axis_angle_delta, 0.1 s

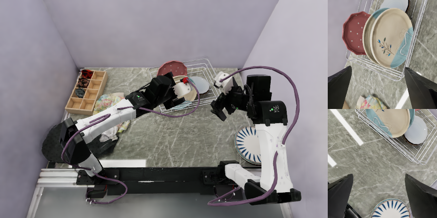R 232 -231 345, 61 52 -60, 75 -61 24, 86. L 335 -45 290, 70 -56 -44, -71 -46 -54, 86. Camera -174 3 955, 52 -2 -85, -1 -100 2

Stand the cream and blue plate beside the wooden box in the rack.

right rotation: 0.19 -0.26 0.95 0.1; gripper: 8.7
left position: -1.1 0.5 -0.9; rotation: 0.72 0.58 0.37 2.6; gripper: 8.6
